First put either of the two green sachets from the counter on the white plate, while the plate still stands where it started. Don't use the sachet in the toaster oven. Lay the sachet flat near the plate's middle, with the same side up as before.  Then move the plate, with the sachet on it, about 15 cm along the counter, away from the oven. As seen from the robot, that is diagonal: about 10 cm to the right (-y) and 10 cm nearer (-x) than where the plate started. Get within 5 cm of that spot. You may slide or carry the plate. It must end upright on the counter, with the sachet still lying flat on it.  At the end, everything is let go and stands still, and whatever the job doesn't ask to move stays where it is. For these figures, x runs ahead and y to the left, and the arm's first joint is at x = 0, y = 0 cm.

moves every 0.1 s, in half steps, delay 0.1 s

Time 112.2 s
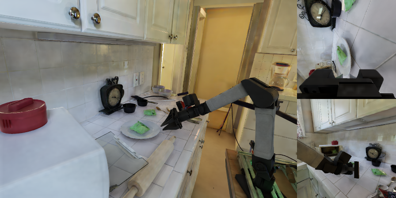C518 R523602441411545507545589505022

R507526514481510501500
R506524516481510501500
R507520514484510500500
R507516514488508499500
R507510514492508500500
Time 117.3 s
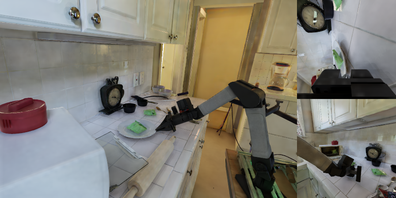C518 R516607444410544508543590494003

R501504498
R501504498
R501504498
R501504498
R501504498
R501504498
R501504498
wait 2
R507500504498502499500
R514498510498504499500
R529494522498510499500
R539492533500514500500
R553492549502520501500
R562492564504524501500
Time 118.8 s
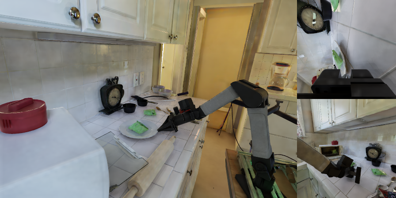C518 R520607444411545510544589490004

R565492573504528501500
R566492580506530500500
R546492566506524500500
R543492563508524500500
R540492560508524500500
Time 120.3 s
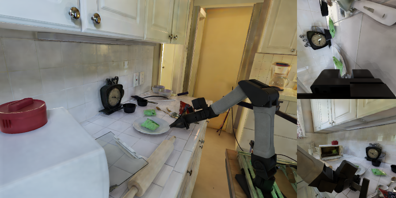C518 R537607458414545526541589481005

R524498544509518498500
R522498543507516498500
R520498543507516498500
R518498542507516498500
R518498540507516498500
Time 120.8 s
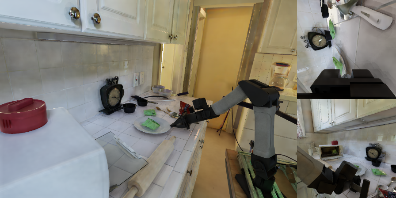C518 R538607459415544528540590481005

R515498535507514498500
R510500525505510497500
R503500513503504497500
R498498506
R497498503
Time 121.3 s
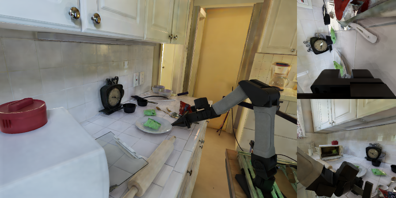C518 R540607463417544534540590480004

R497498503
R497496503
R498496501
R498496501
hold
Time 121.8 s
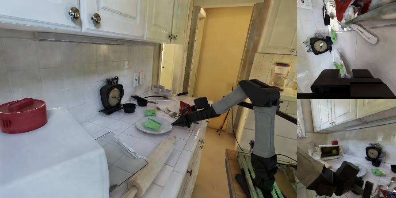C518 R540607463417545534540589480004

hold
R498498499501498502522
R498500499499500502522
R497498495499498502513
R490490485498492506500
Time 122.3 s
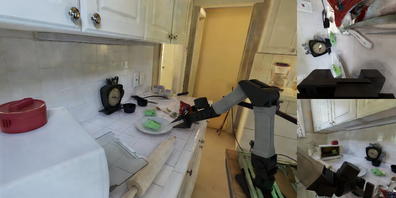C518 R541608466420547538542588480026

R490488485498492508500
R490488485498492506500
R484490473498492506500
R481490462498494506500
R482492452
R478492444
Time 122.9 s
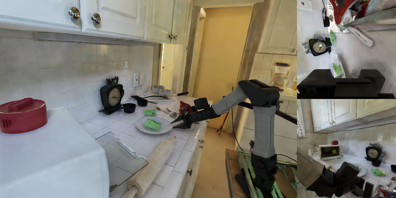C518 R540608463419545536541589481026

R479490447
R480492457
R482492468
R482492473
R488492476
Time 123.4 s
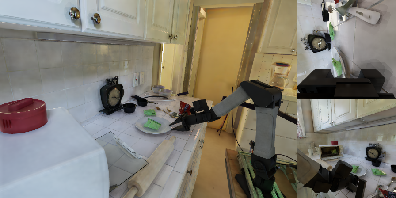C518 R537608457418545535541589481026

R487492478
R485492477
R482492474
R484494475
R489492480
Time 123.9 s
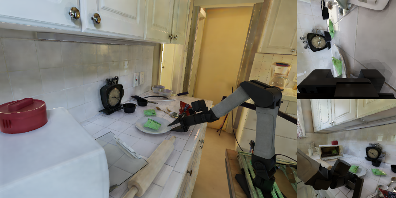C518 R534608454418545535541589481026

R494492484
R495492486
R497492487
R497492487
R497492487
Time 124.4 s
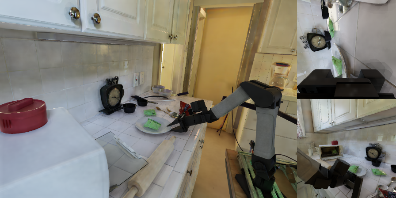C518 R534608454418546535541589480026

R497492489
R498494493
R500494500
R501494502
R501494502
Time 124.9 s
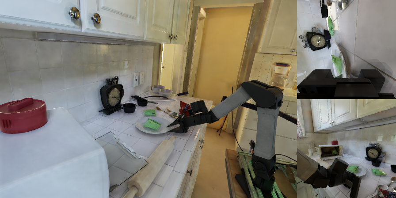C518 R533608452418546535541589480026

R501494502
R501496502
hold
hold
hold
R499500502500500500480
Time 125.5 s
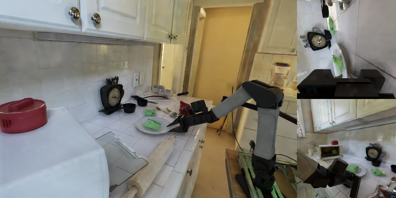C518 R533608452418545535541589480026

R499500502500500500480
R499500502500500500492
hold
hold
hold
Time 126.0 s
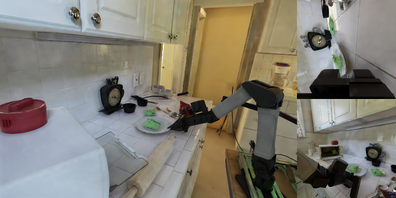C518 R533608452418545535540589480006

R499500502500500500507
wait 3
R500498506500502500505
R504496509
R507494519500506500500
R509492527500508500500
R515492537500510500500
R517492544502512501500
R517492546502512501500
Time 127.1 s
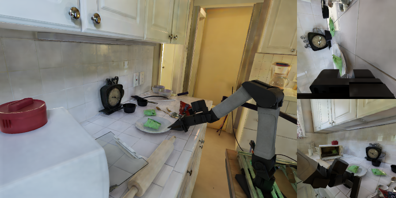C518 R535607453418545536540589480006

R513496543500512500500
R511496542500512500500
R510500540501512498500
R509502537501512498500
R509506537501512498500
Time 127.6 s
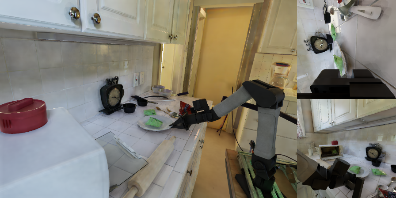C518 R536606457419544539539590479005

R509510537499512498500
R507508537498510499500
R506508533500510500500
R507508529500510500500
R505508526499508498500
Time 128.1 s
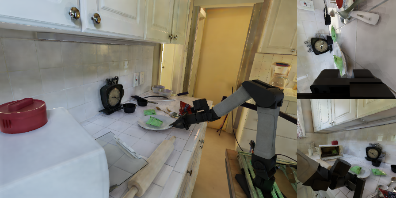C518 R537606458419544540538590479005

R506510524499508498500
R506508524499508498500
R504508522499508498500
R504506516499506498500
R504506509
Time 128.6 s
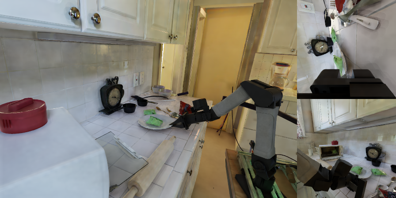C518 R537607461421544542538590478005

R503504505
R501504502
R502504501
R502504499
R501504498
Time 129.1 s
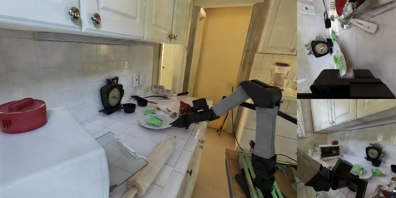C518 R537607462421545543538590477005

R501504498
R501504498
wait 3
R501502498500500500520
R501502498500500500520
R499498498501498502513
R494492490501494504500
R493492488501494504500
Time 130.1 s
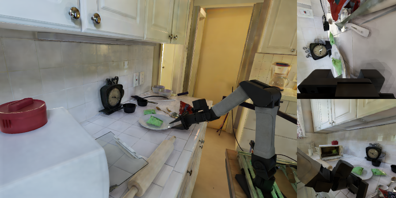C518 R538608463424546545539589475025

R492492490501494502500
R503492482501494502500
R514492477501494502500
R531490469
R543484464
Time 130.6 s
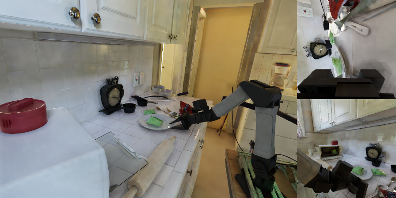C518 R540608461423546544538589475025

R547470463
R547456463
R535426470506496502500
R525404476506496502500
R517386482508494502540
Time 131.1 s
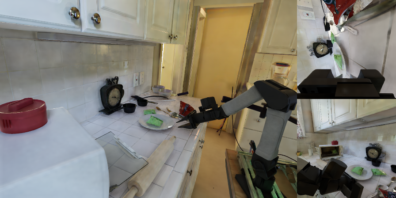C518 R548602455424549542539587470025

R512366495514494504540
R505388503517496507536
R499424504517496507515
R500466500510496503506
R501482498506496500500
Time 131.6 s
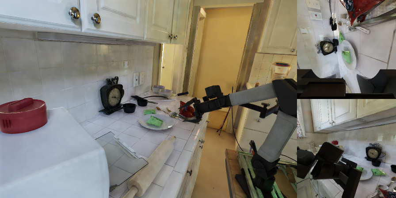C518 R550587455422546543538589473070

R501480498508496500500
R501480498508496500500
R500478500508498502500
R500480500506498502500
R500484500
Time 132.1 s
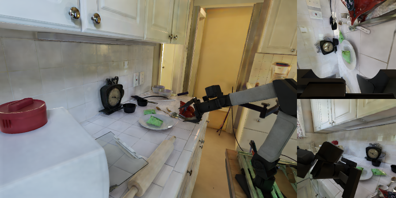C518 R550586455422546543539589475070

R500490500
hold
hold
hold
hold
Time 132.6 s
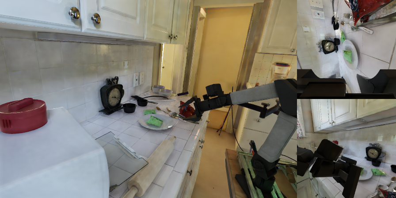C518 R550585455422545543538589477070

hold
hold
hold
hold
hold
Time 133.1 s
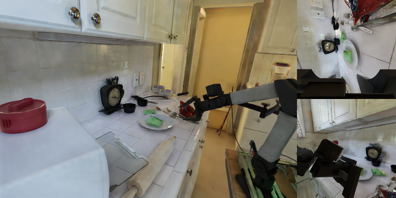C518 R550585455422545543538589477070

hold
hold
hold
hold
hold
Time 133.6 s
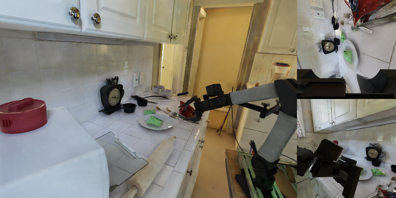C518 R550585455422545543538589477070

done
